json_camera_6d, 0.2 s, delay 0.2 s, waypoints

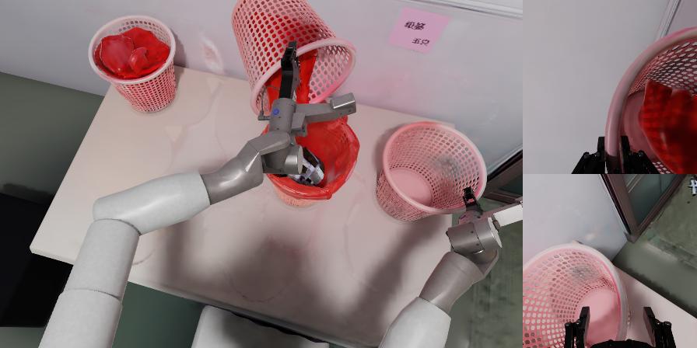R 568 81 979, 49 -21 84, 40 92 -1, 65. L 73 -277 827, 15 -94 32, 28 34 90, 18. Camera 1256, 0 -39 -92
{"right": {"position": [0.568, 0.081, 0.979], "rotation": [0.771, -0.343, -0.537, 0.403, 0.915, -0.007], "gripper": 0.065}, "left": {"position": [0.073, -0.277, 0.827], "rotation": [0.949, 0.042, -0.312, 0.280, 0.345, 0.896], "gripper": 0.018}}

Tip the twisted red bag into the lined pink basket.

{"right": {"position": [0.568, 0.081, 0.979], "rotation": [0.772, -0.341, -0.537, 0.405, 0.915, 0.001], "gripper": 0.065}, "left": {"position": [0.093, -0.258, 0.834], "rotation": [0.962, 0.096, -0.257, 0.228, 0.243, 0.943], "gripper": 0.000}}
